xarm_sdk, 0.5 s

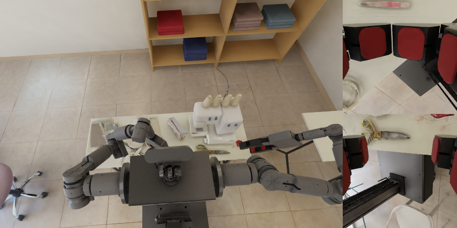R 197 -501 131, 6 66 -75, -8 -74 -67, 106. L 227 59 41, -10 -13 -99, -68 -72 16, 0. Camera -104 -7 1280, 46 -2 -89, -7 -100 -2
right.set_servo_cartesian([197.4, -500.6, 130.6, -138.2, 0.3, -5.6])
right.set_gripper_position(850)
left.set_servo_cartesian([227.5, 59.3, 41.2, 170.8, -1.0, -43.2])
left.set_gripper_position(0)

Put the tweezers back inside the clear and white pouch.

right.set_servo_cartesian([197.2, -469.9, 128.6, -135.4, -7.0, -3.3])
left.set_servo_cartesian([233.8, 73.9, 64.8, 169.1, -0.2, -45.0])
